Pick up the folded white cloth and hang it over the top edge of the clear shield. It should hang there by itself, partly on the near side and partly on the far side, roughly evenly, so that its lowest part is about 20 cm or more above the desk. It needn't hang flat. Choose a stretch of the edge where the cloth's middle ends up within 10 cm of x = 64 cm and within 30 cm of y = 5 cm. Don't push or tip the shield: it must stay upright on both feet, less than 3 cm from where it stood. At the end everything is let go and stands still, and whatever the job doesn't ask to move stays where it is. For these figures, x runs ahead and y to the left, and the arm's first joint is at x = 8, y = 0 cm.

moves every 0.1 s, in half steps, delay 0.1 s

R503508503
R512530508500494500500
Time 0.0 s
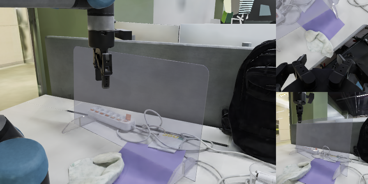C518 R473554430497600500534501406085

R524562512500486500500
R535604517500478500500
R544646520500470500500
R547680516500462500500
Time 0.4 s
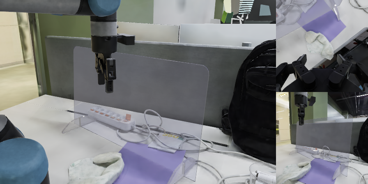C518 R476560432498600500539501408085

R540708508500456500500
R530724496500452497500
R514730483500450497500
R496726470500450497500
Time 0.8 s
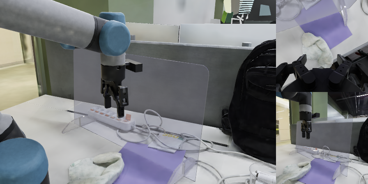C518 R482583434499600501554501416085

R480710459498450499500
R467688453498454499500
R461660450498458499500
R458628453498466499500
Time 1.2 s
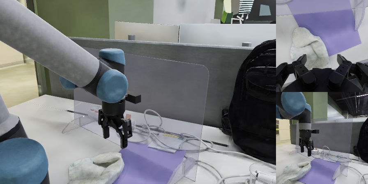C518 R481608431500600501570500429085

R465592461499474502500
R474560472499484502500
R483536480499490502500
R489520488
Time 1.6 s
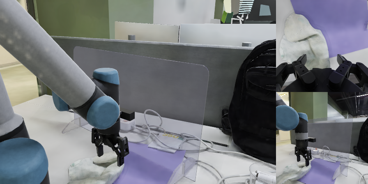C518 R477620427501600501578500438085

R492512491
R492508493
R494506495
R495506496
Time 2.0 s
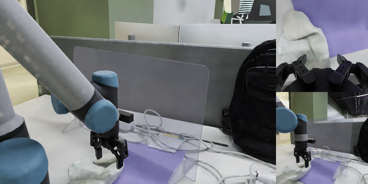C518 R477622426500600501580500439085

R497504497
hold
hold
hold
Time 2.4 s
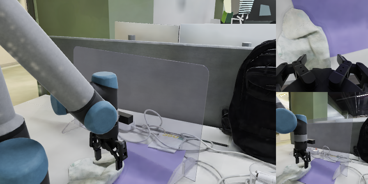C518 R476622425500600500580500439085

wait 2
R501510498
R501522496
R502534494
R501536493
R502540494
R501542496
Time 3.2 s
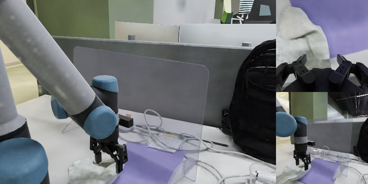C518 R476626425500600500579500439085

R500546497
R500546500
R500540500
R500534500
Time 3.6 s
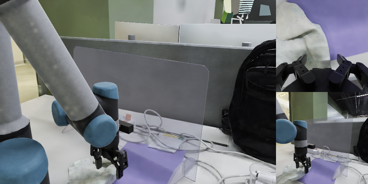C518 R476631424500600500579500439085

R498524499
R498518499
R498512499500500500460
R500508500500500500460
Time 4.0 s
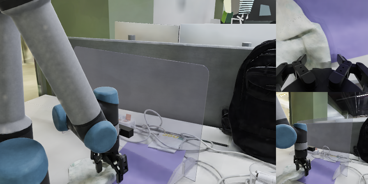C518 R476634424500600500579500439085

R500504500500500500460
hold
R500500500500500500460
R500500500500500500460
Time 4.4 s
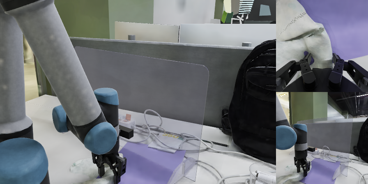C518 R476635424500600500579500439053

R500500500500500500460
R500500500500500500460
R500500500500500500463
R500500500500500500475
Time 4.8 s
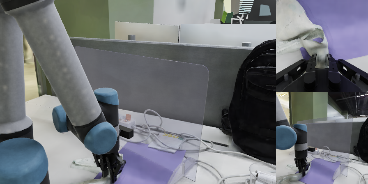C518 R476635424500600500579500439023

R498500499500500500479
R497500500500500500479
R497500500500500500479
hold
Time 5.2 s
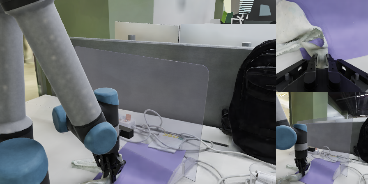C518 R477635424500600500579500439021

hold
hold
hold
R500492500
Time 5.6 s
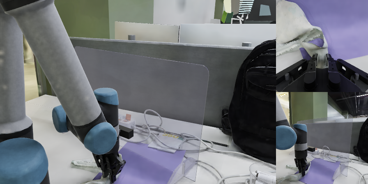C518 R476635424500600500579500439021

R500484500
R500472500
R500462500
R502456501500500500482
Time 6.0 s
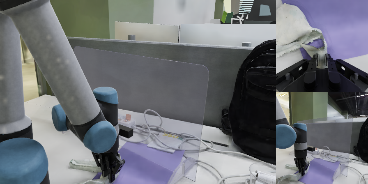C518 R476634424500600500579500439017

R503450503500500500484
R505448504501500498484
R506446505501500498484
R506456505
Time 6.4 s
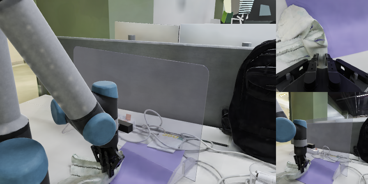C518 R475629424499600499579500439016

R506456505
R506454505
R506450505
R506448505
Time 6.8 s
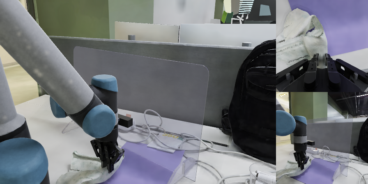C518 R476624424499600500579500439016

R506446505
R505444504
R505454504
R505454504
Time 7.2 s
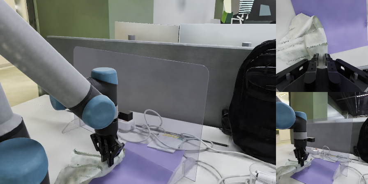C518 R476618424499600500579500439016

R505454504
R506450505
R506446505
R506444505
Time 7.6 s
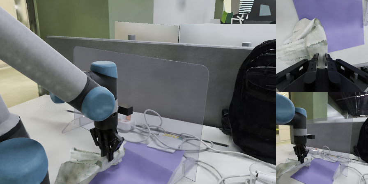C518 R476613424499600500579500439016

R505444504
R505454504
R505466504
R505476504
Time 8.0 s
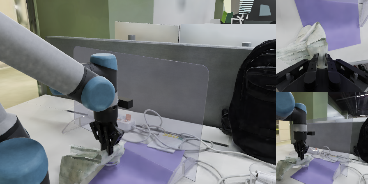C518 R476608424499600500579500439016

R505484504
R505488504
R505492504
R503496503
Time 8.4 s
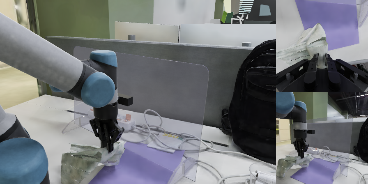C518 R476606424500600500579500439016

hold
hold
hold
hold
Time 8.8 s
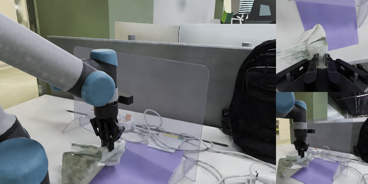C518 R476605424500600500579500439016

hold
hold
hold
hold
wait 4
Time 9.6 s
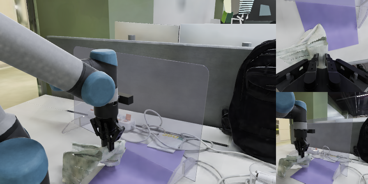C518 R476605424500600500579500439016

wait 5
R500488500
R500476500
R502464501
R503458503
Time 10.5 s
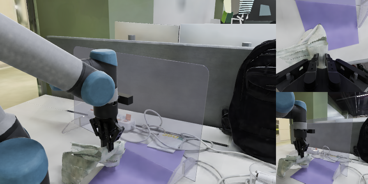C518 R476605424500600500579500439016

R503452503
R502450504
R502446507
R502446507
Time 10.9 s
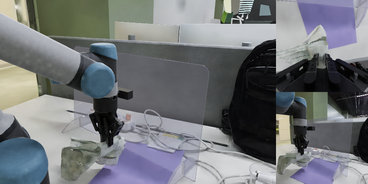C518 R476600424499600500579500439016

R502444507
R501444508
R502446507
R501446508
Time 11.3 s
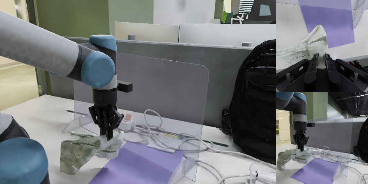C518 R475594425499600500579500439016

R499446510
R499446510
R498446511
R498446511
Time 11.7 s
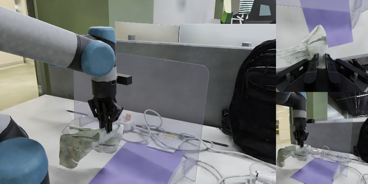C518 R475589426499600500579500439016

R496444510
R496444510
R498452509
R499464507
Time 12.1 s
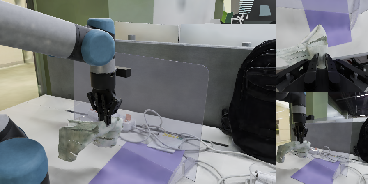C518 R474583427499600500579500439015

R500474506
R502484504
R503488503
R503490503
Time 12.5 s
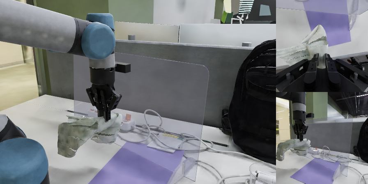C518 R474580427499600500579500439015

R503492503
R503492503
R502494501
hold
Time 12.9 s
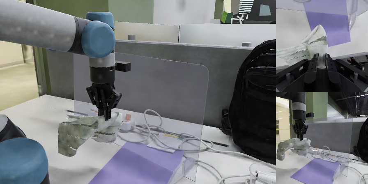C518 R474579427500600500579500439015

hold
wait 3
R503496503
R511478509500502500490
R524450521500506500490
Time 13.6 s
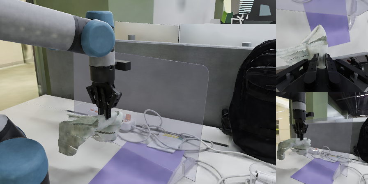C518 R475578428500600500579500439015

R538414533500510503490
R551378545500514503490
R564346555502518504490
R570318563502522504490
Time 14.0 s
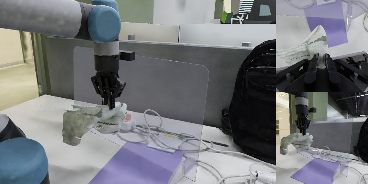C518 R478569431500600500577500436015

R573296566502524504490
R571282564502526504490
R568274562502528504490
R559274557502528504490
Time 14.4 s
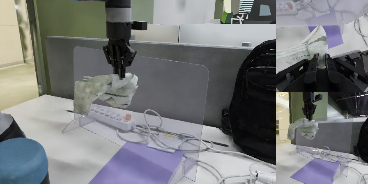C518 R487545439499600501571502429015

R552280550502528504490
R541294544502526504490
R532312536502526504490
R523334528502524504490
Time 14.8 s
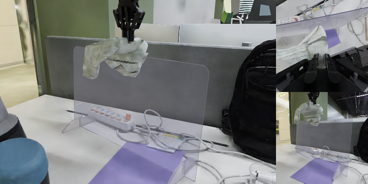C518 R493518445497600502562503422015

R516360522500520503490
R511388515500516503490
R506420511500512503490
R505450507500508503490
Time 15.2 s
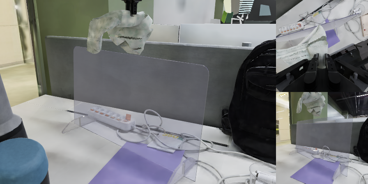C518 R496500448497600503555505417015

R503474505
R503488503
R503496503
R503500503
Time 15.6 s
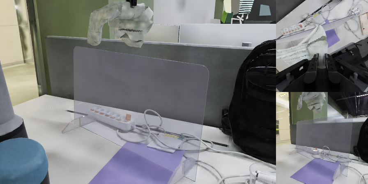C518 R496495448496600504553505415015

R503502503
R504502501
R504502501
hold
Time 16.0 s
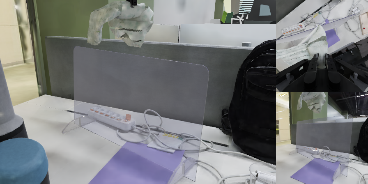C518 R496495449496600503553505415015

hold
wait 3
R520498520
R568498565501498498490
R617502609
